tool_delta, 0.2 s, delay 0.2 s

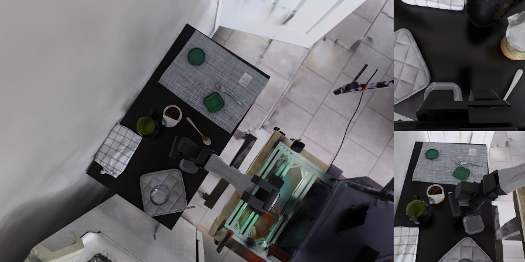R -16 1163 -51, -40 92 2, 28 10 95, 6. Camera 1190, 0 100 5, 100 0 0

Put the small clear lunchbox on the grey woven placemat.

R512515458499501499494
